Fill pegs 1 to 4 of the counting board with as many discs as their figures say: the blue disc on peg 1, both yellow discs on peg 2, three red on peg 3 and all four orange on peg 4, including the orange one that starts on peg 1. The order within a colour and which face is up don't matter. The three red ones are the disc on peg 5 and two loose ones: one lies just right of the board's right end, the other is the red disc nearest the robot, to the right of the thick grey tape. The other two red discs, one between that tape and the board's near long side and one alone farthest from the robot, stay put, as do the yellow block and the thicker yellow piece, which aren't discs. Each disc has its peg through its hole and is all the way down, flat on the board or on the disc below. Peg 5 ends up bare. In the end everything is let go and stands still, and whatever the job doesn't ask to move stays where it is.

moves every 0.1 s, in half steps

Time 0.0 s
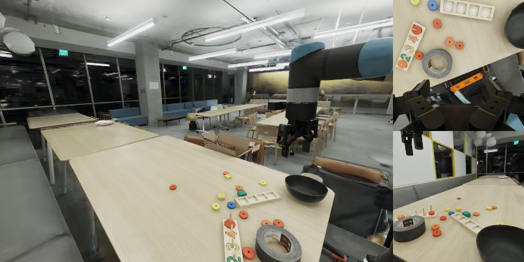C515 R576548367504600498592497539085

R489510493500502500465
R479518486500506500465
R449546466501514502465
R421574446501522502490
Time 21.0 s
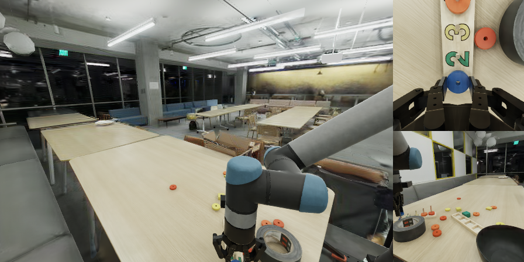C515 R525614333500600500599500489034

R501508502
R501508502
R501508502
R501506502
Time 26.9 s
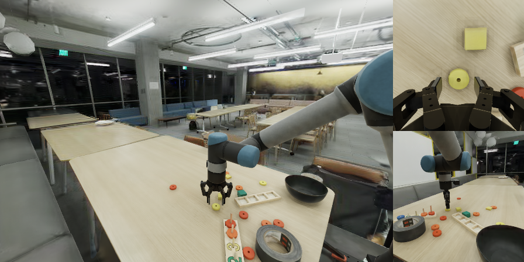C515 R519619400500600500599500489050

R502530499
R502518499
R502510499
R501506497
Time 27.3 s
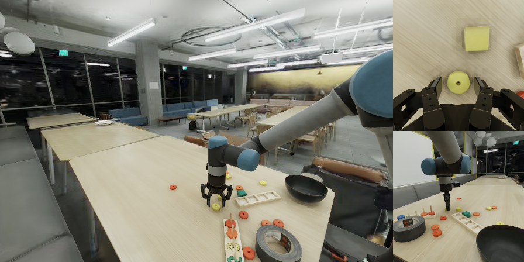C515 R519622400500600500599500489050

R499504498
hold
hold
hold
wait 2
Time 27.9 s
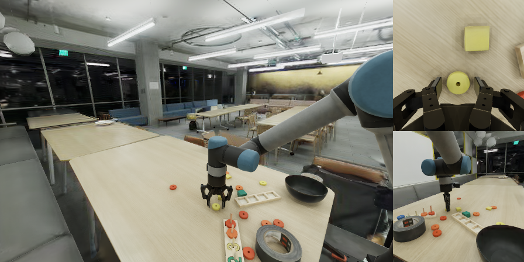C515 R519622400500600500599500489050

R500498500502500499460
R500498500502500499460
R500498500502500499460
hold
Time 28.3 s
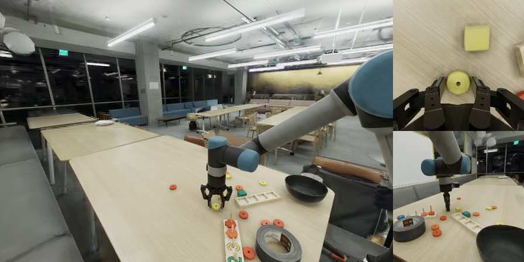C515 R519622400500600500599500489038

R500498500500500500460
R500498500500500500466
R500482500500500500466
R501468497500500500466
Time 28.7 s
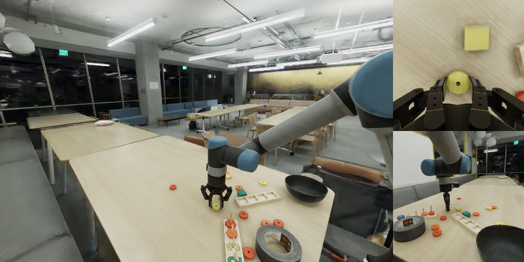C515 R519622400500600500599500489034

R503428476
R505390456
R510366410
R515352373
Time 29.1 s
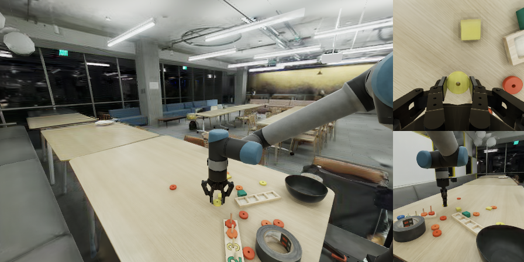C515 R520611394501600500599499489034

R522376331
R527404300
R531442281
R534472272
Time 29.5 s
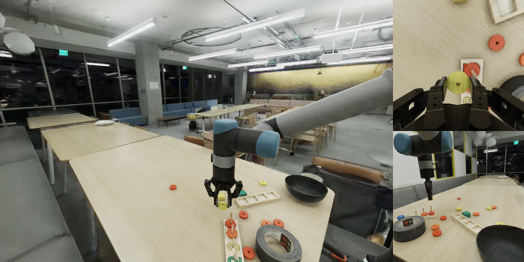C515 R522599372500600500599500489034

R532508291
R529536314
R521562360
R516580402
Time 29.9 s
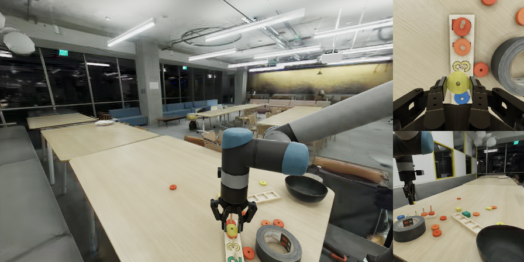C515 R525602349500600500599500489034

R510574440
R506566466
R503546484
R502528493
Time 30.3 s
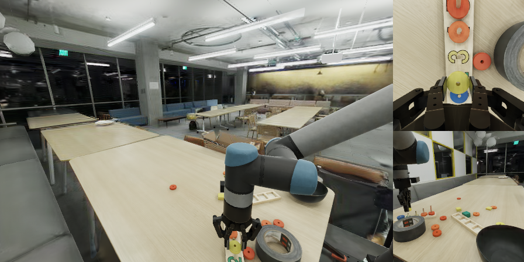C515 R526610344500600500599500489034

R501516497
R501508497
R502506499
R502504499
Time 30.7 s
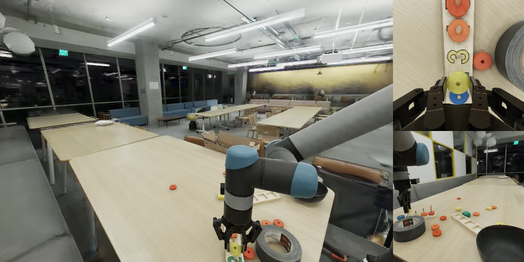C515 R526611343500600501599500489034

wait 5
R500502500
R499506498
R499508498499500498490
R499510498
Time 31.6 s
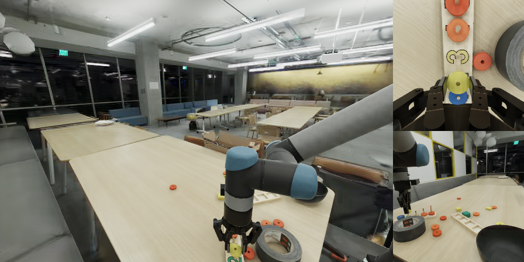C515 R527612343500600500599500489034

R499508498
R499508498
R500506500499500498490
R500506500
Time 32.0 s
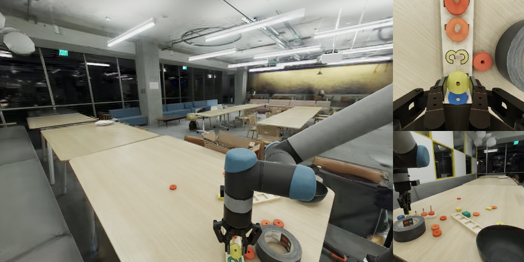C515 R527613343501600500599499489034

R500506500
R500506500
R499504498499500498490
R499504498
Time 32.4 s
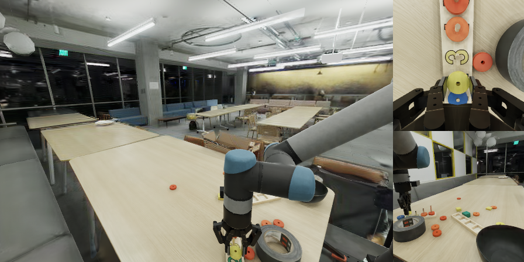C515 R527614343502600500599498489034

hold
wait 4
R498502501
R498508501
R498514501
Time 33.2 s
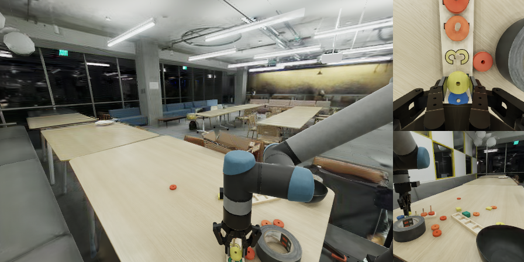C515 R527615343502600500599497489034

R498518501
R500520500
R500522500
R502518499
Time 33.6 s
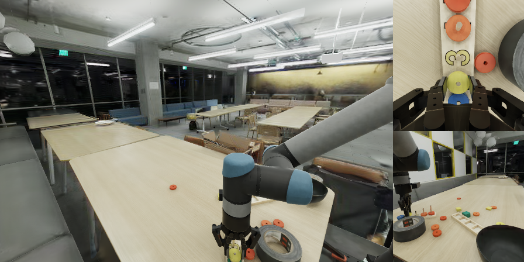C515 R526617343502600500599498489034

R502514499
R502510499500500500516
R504508499500500500516
R504506499500500500516
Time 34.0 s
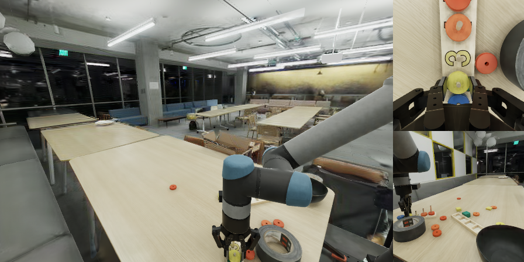C515 R526618343502600500599498489034

R504504499500500500516
R503502501500500500516
hold
hold
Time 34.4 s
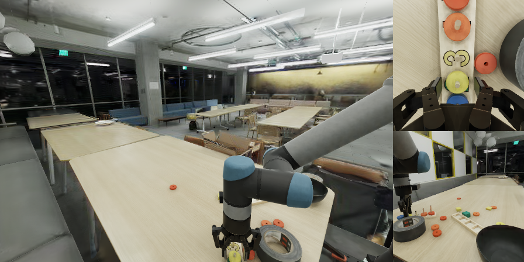C515 R527619343502600500599498489050

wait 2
R501484502
R501468502
R510428518
R517392532
R536386566
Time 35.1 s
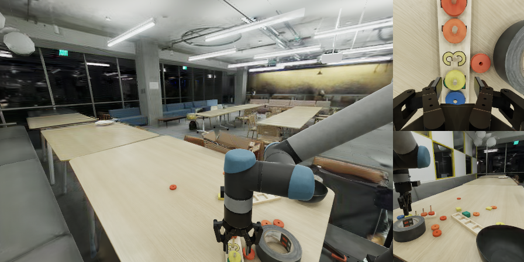C515 R528612344503600499599497489050

R552392594
R578420634
R599448665
R616468693
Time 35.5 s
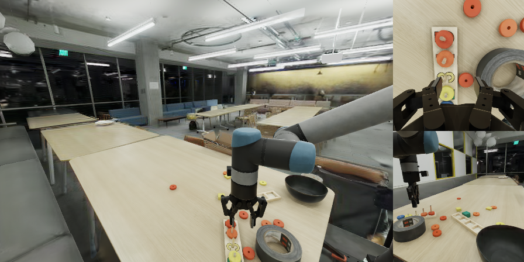C515 R536602359502600499599498489050

R631484712
R641490723
R645494728501500502500
R648496731
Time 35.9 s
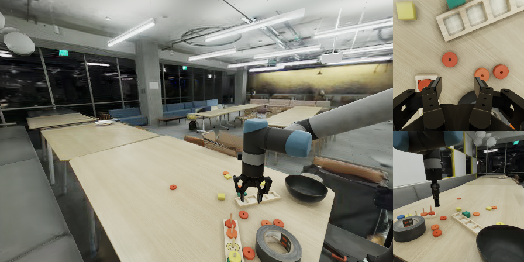C515 R550601382502600499599498489050

R648496731
R648498731
R649498733501502504500
R640496719
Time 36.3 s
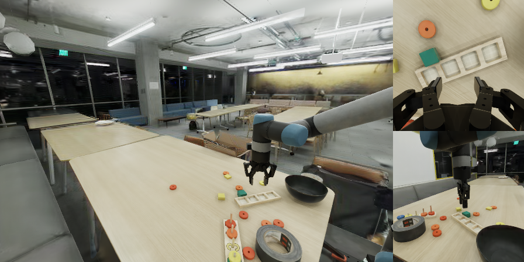C515 R567601410502600499599498489050

R630496708
R610506674
R591516649
R567540608
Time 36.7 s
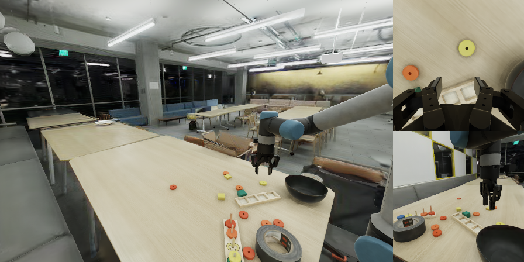C515 R582602433501600499599499489050

R547558577
R526560548
R514554529
R507538515
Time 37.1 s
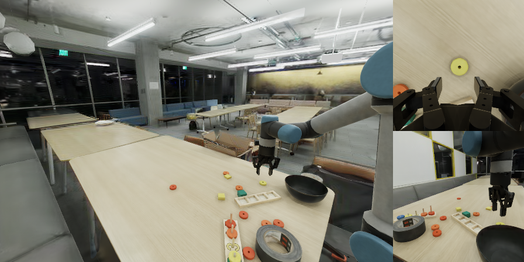C515 R588609442500600500599500489050

R503524508
R501514504
R501508502
R501504502
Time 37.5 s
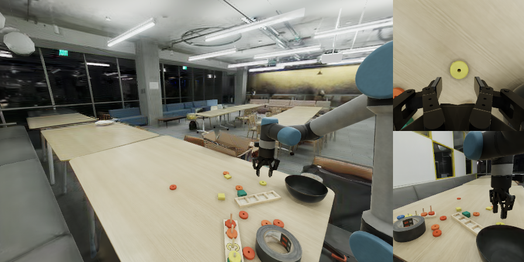C515 R588611443500600500599500489050

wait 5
R501504504
R503510509
R504526511
R504542511
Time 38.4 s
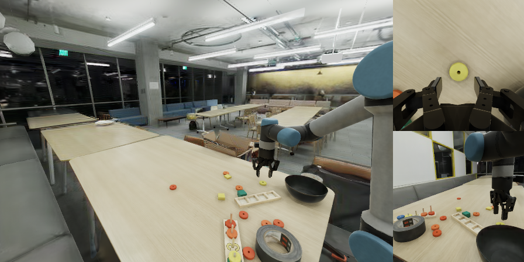C515 R588613443500600500599500488050

R503554509
R502562506
R501554504
R501546502
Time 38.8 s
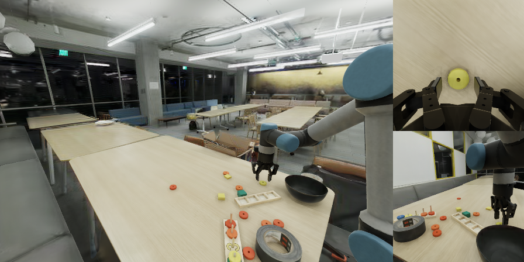C515 R588619444500600500599500488050

R500530500
R500518500
R499510498
R499504498
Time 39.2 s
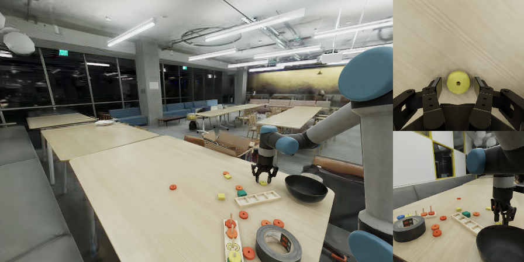C515 R588622445500600500599500488050

hold
hold
hold
hold
R500500500500500500460
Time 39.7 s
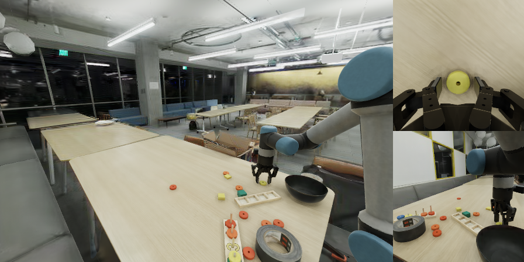C515 R588622444500600500599500488050

R500500500500500500460
R500500500500500500460
hold
R500500500500500500460
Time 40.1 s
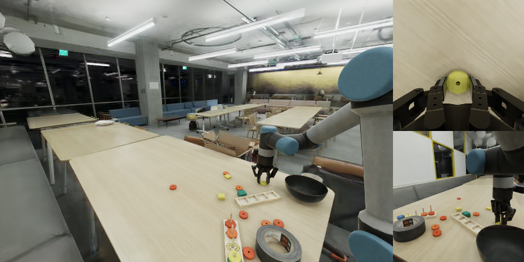C515 R588622444500600500599500488034

R500498500500500500467
R497482497500500500467
R496468493500500500467
R482428472
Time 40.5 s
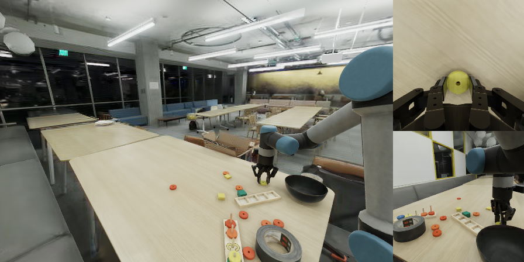C515 R588622444500600500599500488034

R470392455
R448376420
R431374392
R407402354
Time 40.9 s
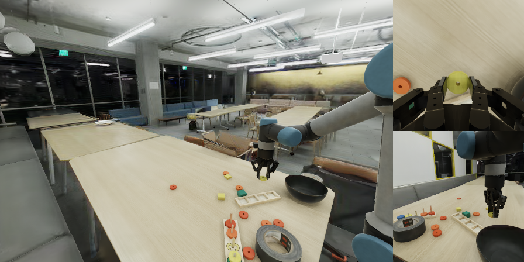C515 R583608435500600499599500488034

R389430324
R375458299
R368476285
R365488275
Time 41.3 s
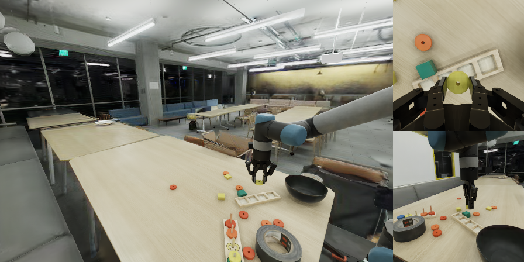C515 R568602413500600500599500488034

R363492269
R362496267
R362496266
R362498267
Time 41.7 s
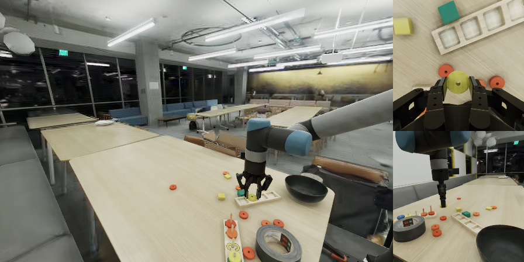C515 R551602385500600500599500488034

R364498267
R372498285
R381496299
R399504333
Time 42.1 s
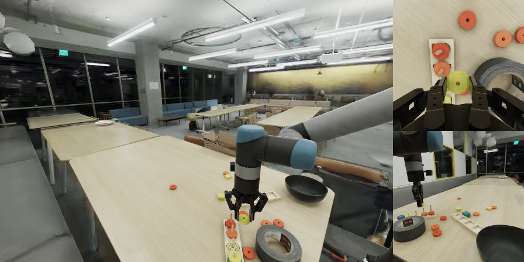C515 R538602362500600500599500488034

R414514360
R438534401
R456554430
R472554459
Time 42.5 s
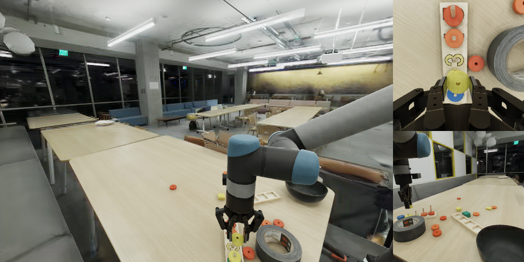C515 R528606345501600500599499488034

R482552477
R490536489
R496524493
R497514497
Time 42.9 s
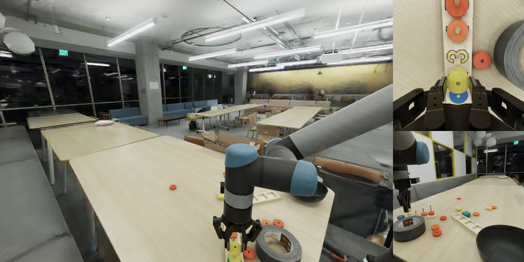C515 R526610343500600500599500488034

R499506498
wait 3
R499504498
R499506498
R499510498499500498490
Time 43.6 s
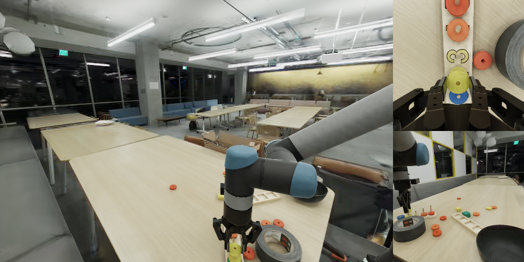C515 R526611343500600500599500488034

R501510497
R501510497
R502508499
R502508499499500498490
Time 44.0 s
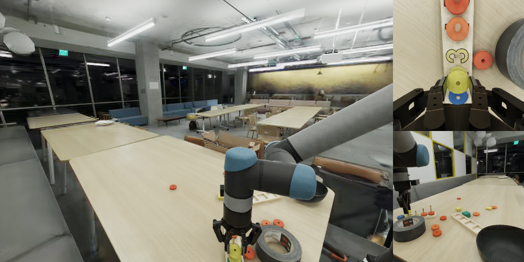C515 R526613343501600500599499488034

R500508500
R500506500
R500506500
R500506500499500498490
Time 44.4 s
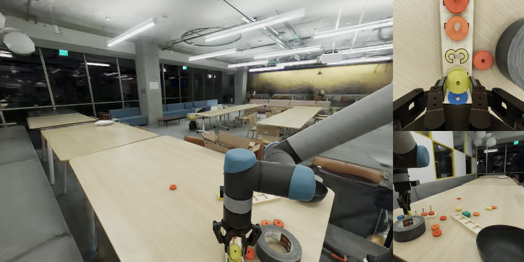C515 R526614343501600500599498488034

R500506500
R500504500
hold
hold
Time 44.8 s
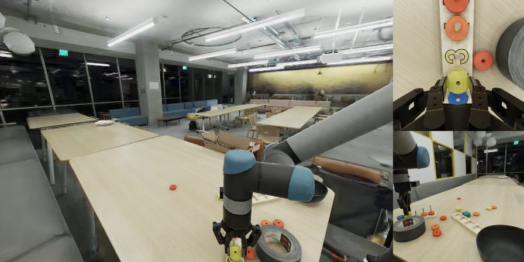C515 R527614343502600499599498488034

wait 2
R498502501
R498506501
R498508501
R498508501
R498506501500500500517
R500504500500500500517
